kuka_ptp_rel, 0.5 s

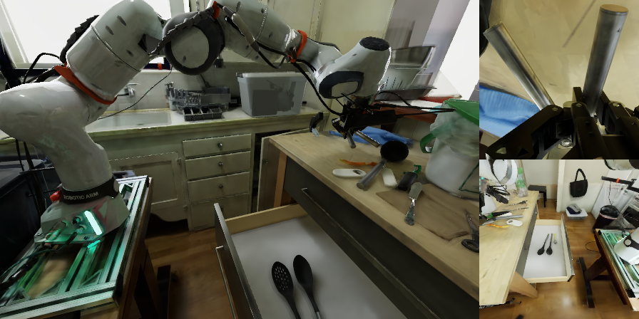R joints -8 51 8 -61 24 132 -84, 865 39 80, 38 38 -84, -88 44 -20, 17. Camera 278 -541 317, 24 86 -44, 97 -25 2

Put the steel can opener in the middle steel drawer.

PTP_REL {A1 0.13, A2 0.11, A3 -0.11, A4 0.12, A5 -0.14, A6 0.02, A7 0.30}
GRIP(0.2)
